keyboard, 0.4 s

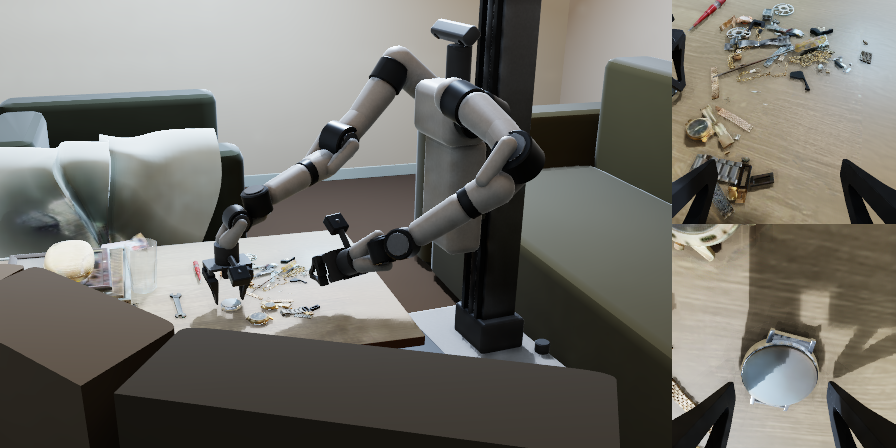R -249 798 1689, 0 100 1, -91 1 -42, 58. L -19 717 1661, -49 50 71, 82 0 57, 79. Camera 819, 0 34 94, 100 0 0

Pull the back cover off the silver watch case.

R> f1
